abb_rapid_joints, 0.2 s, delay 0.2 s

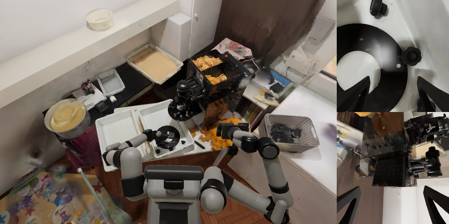R joints 49 77 126 -137 16 -68 -81, 279 -258 561, 77 -3 -63, 2 100 -2, 89. L joints -25 35 -57 -87 -10 20 -47, 400 61 66, -2 -42 -91, -100 5 0, 67. Camera -146 0 1324, 54 4 -84, 3 -100 -2
T_ROB_R: MoveAbsJ [48.7,77.1,125.9,-136.8,15.7,-68.0,-80.8], vmax, fine, tool0;
T_ROB_R: g_MoveTo 89.3;
T_ROB_L: MoveAbsJ [-25.0,35.1,-56.8,-87.2,-10.2,20.2,-47.4], vmax, fine, tool0;
T_ROB_L: g_MoveTo 66.6;

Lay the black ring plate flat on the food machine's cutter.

T_ROB_L: MoveAbsJ [-22.6,32.2,-55.4,-81.2,-12.9,16.0,-47.1], vmax, fine, tool0;
T_ROB_L: g_MoveTo 67.6;
